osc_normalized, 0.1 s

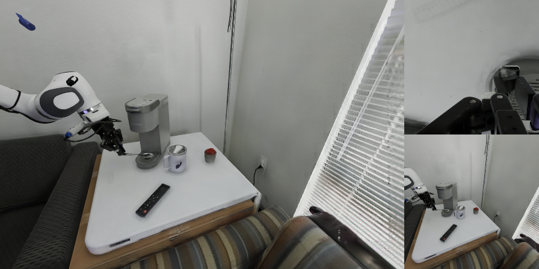R 657 251 98, 22 -27 -94, 83 55 4, 17. Camera 338 -370 500, 76 48 -45, 55 -83 3

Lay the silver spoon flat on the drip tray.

[0.040, 0.019, -0.006, 0.000, 0.000, 0.000, 1.00]
